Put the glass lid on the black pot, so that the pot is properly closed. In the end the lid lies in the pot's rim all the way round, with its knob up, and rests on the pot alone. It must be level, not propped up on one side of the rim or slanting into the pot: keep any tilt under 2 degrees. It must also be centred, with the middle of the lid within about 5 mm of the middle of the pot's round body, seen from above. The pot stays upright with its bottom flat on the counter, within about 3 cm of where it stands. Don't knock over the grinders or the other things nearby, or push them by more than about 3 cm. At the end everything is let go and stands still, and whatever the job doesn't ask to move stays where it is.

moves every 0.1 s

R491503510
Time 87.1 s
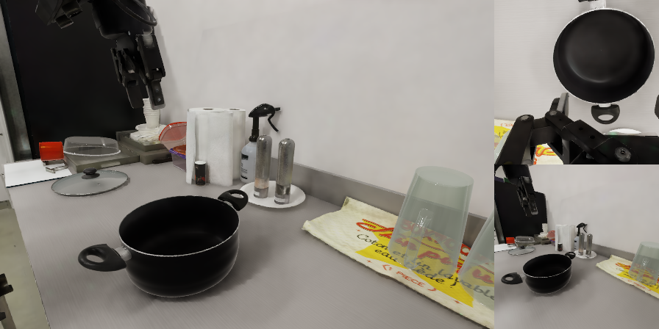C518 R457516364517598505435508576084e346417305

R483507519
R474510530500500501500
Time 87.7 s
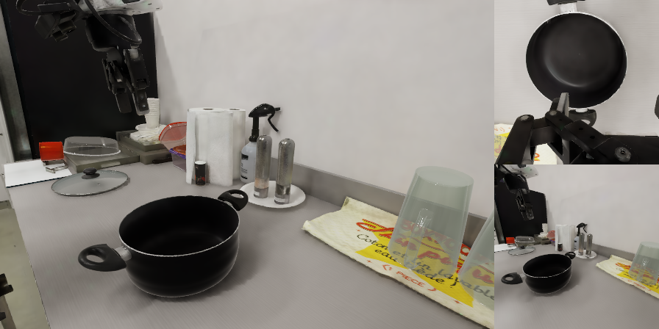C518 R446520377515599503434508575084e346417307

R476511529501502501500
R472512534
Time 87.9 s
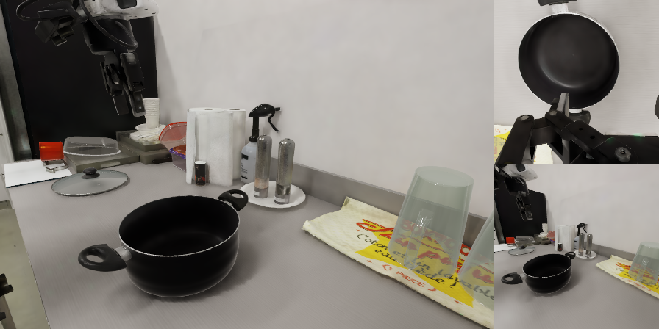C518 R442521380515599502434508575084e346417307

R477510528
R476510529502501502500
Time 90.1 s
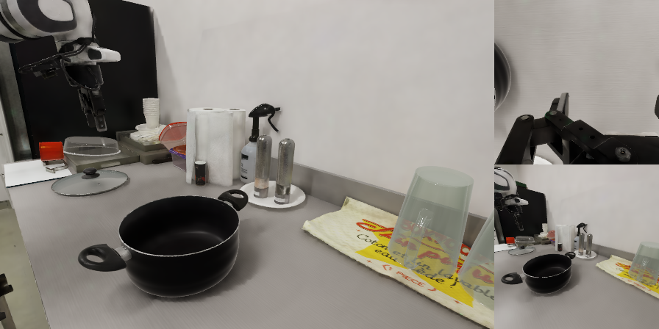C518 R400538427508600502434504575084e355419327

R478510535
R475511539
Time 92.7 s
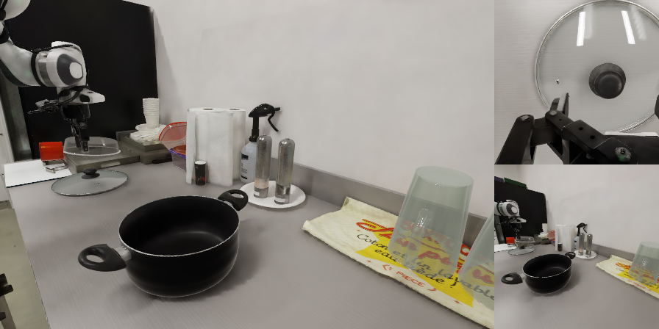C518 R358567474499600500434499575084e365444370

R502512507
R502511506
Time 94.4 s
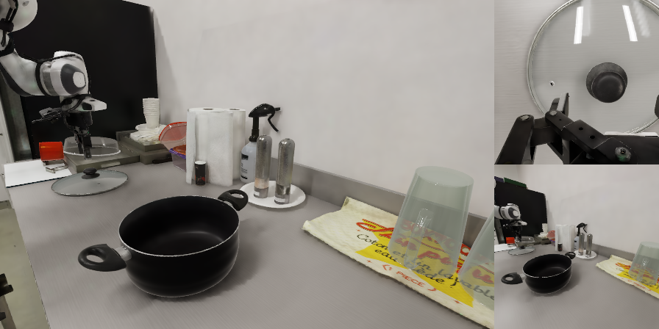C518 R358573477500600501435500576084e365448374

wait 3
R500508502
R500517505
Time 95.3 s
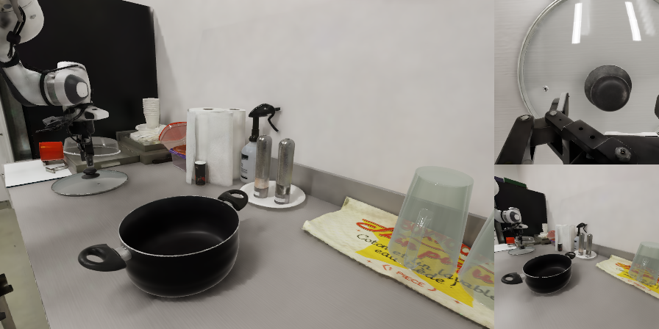C518 R358581478500600500435500576084e365453378

R501515505
R500511504
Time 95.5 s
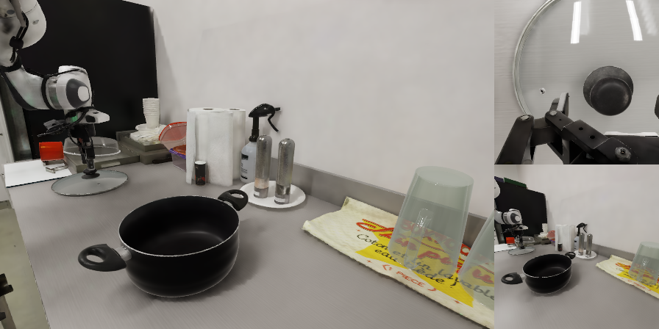C518 R358584478500600500435500576084e365455379

R500510503
R500509502
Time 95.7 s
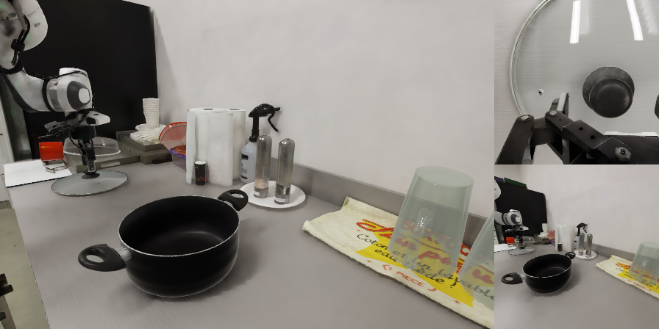C518 R358585479500600500435500576084e365456379

R500508501
R500507501
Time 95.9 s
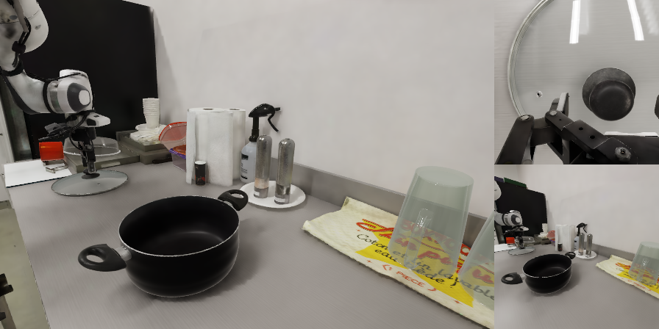C518 R358586479500600500435500576084e365457380

R500507501
R500504501
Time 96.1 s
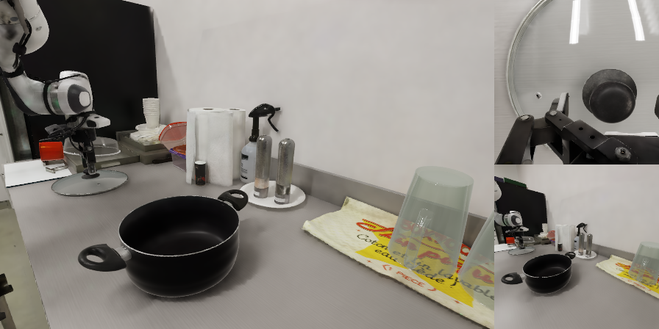C518 R358587479500600500435500576084e365457380

R500503501
hold
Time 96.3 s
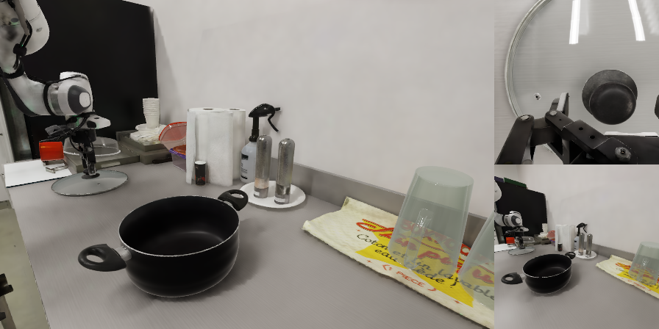C518 R358588479500600500435500576084e365457380

hold
R500500501500500500460
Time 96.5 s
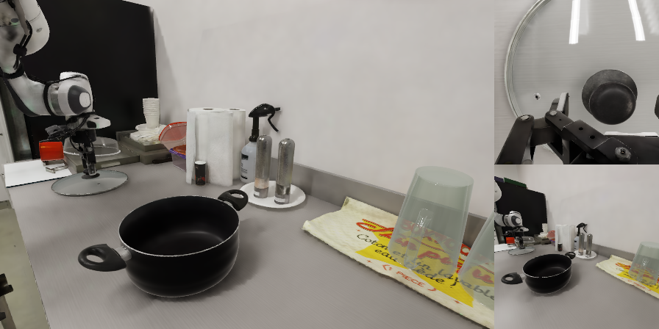C518 R358588479500600500435500576083e365458380

R500500501500500500460
R500500500500500500460
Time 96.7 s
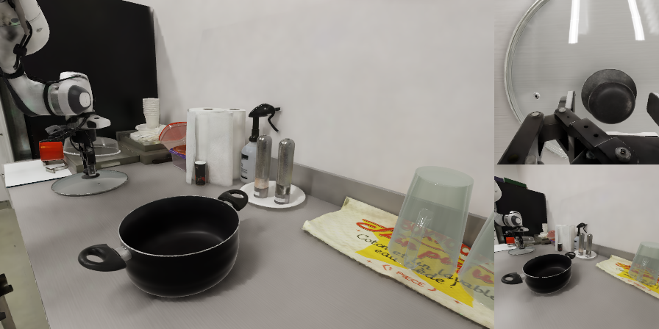C518 R358588479500600500435500576067e365458380

R500500500499500500460
R500500500499500500460
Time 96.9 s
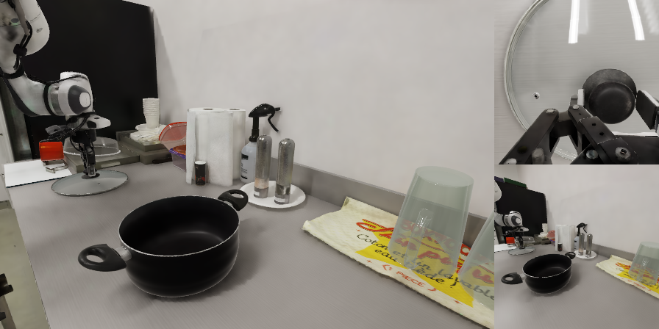C518 R358588479500600501435500576049e365458380

R500500500499500500460
R500500499499500500460
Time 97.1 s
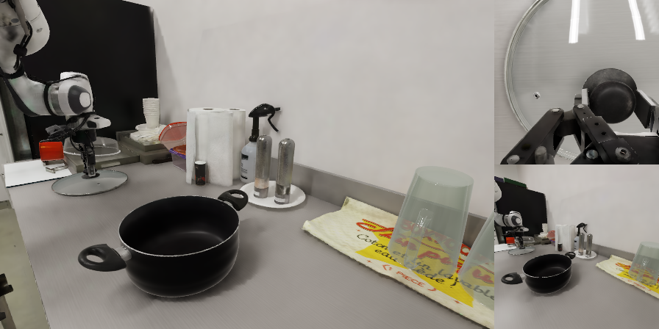C518 R358588479500600501435500576045e365458380

R500500499499500500460
R500500499499500500460
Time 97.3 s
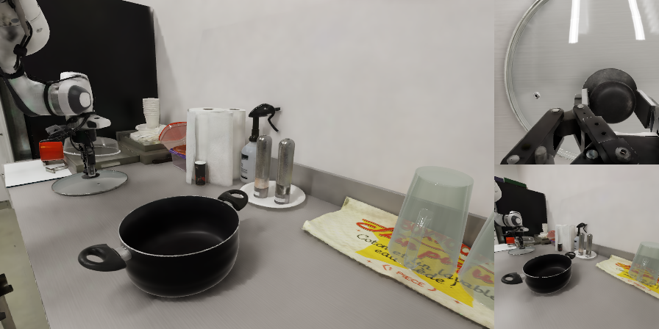C518 R358588479500600501435500576045e365458381

hold
hold
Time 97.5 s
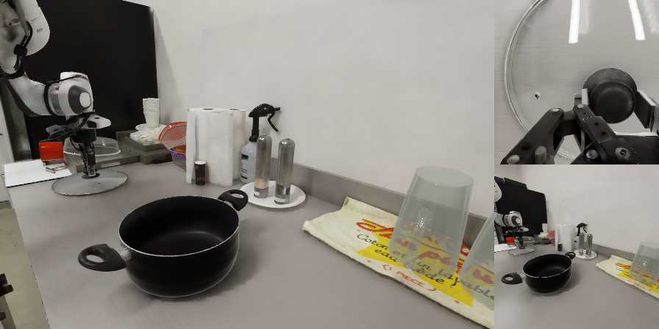C518 R358588479500600501435500576045e365458381

hold
R500500498
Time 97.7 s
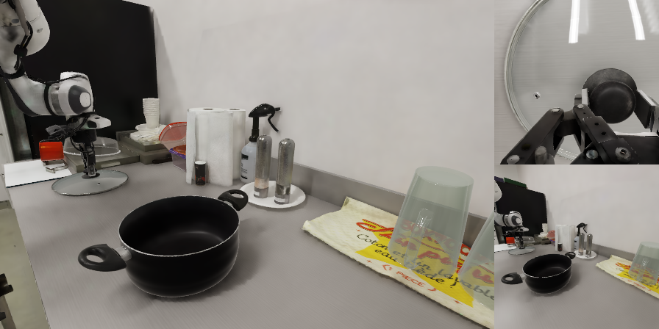C518 R358588479500600500435500576045e365458381

R500500498
R500500498
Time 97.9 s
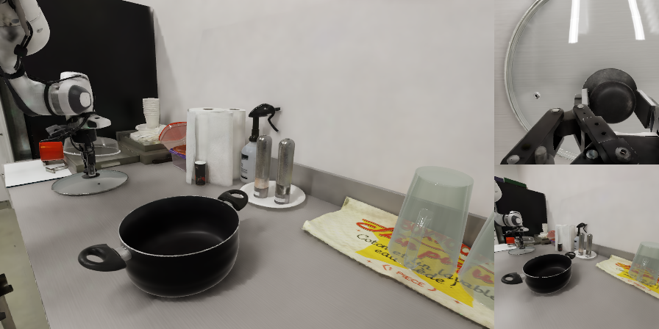C518 R358588479500600500435500576045e365458381

R500500498
R500500498
R500500498
R500500498
R500500498
R500500498
R500500498
R500500498
R500500498
R500500498
R500500498
hold
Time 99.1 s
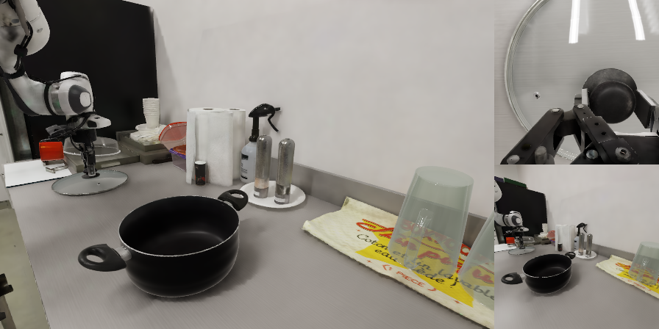C518 R358588479500600500435500576045e365458381

hold
R503492496
R505484494
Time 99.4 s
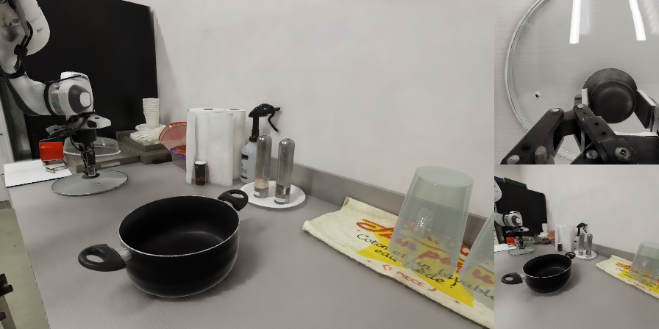C518 R359588479500600499435501576045e365458381

R511468489
R516452485
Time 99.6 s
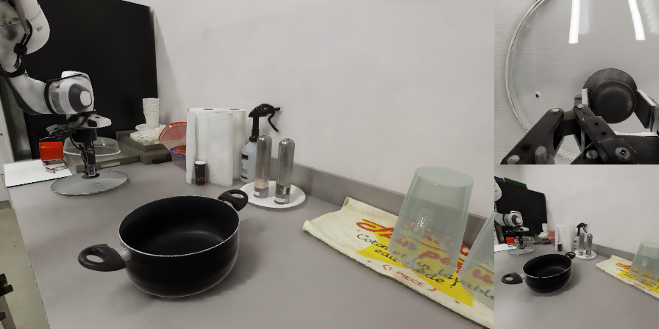C518 R360587477501600497435503576045e365457380

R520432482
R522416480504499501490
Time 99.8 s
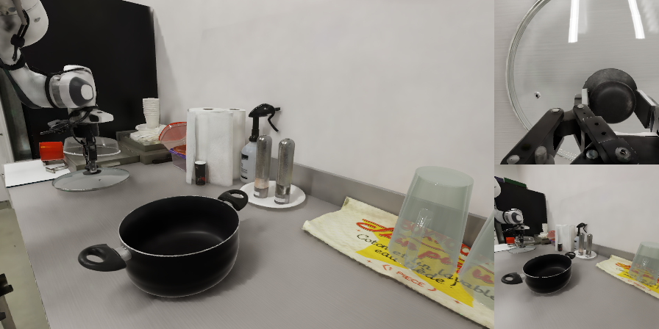C518 R363580475500600496436503577044e366452376

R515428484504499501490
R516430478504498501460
